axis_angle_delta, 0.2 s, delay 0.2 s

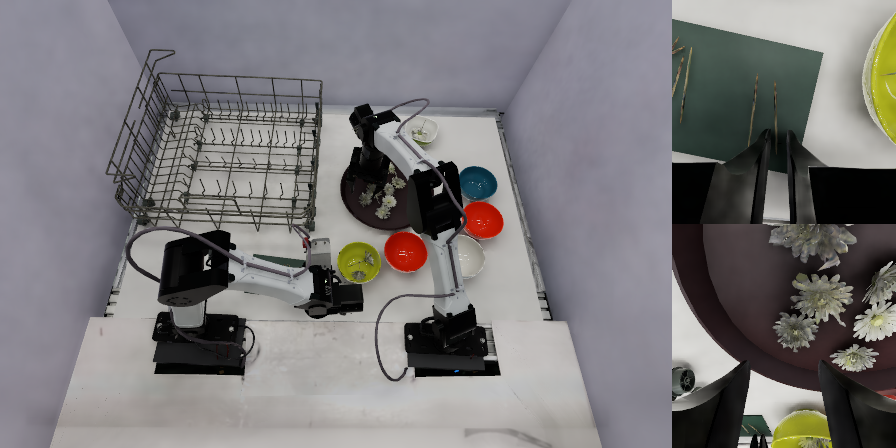R 398 -99 59, 8 1 -100, -20 -98 -3, 57. L 121 17 27, 66 8 -74, 12 -99 0, 13. Camera -199 -21 976, 47 0 -88, 4 -100 2

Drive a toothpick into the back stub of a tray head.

right position: 0.0 -0.6 -3.5; rotation: -0.41 0.50 -0.76 4.3; gripper: 5.7
left position: 0.3 0.4 -0.7; rotation: 0.95 0.30 0.02 1.8; gripper: 1.3
